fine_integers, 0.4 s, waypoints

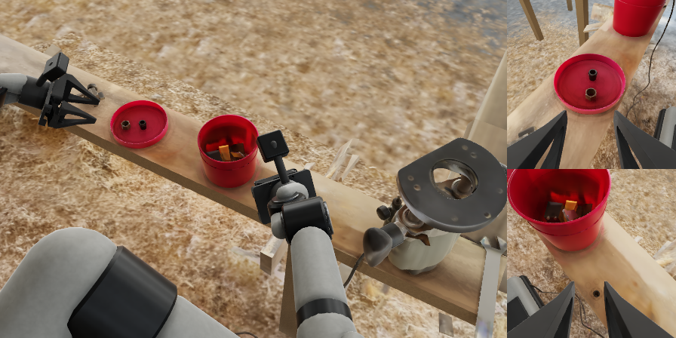R 492 -146 77, 45 55 -70, 77 -63 0, 30. L 499 262 59, 44 -77 -47, -87 -50 1, 47. Camera -14 -384 921, 51 27 -82, 47 -88 0
49205,-14626,7671,-23753,-11248,-9908,3001,49936,26191,5864,20154,-11612,11993,4740

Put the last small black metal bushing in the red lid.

49075,-16203,4859,-23975,-11141,-9834,3094,49962,26198,5886,20146,-11618,11997,4852
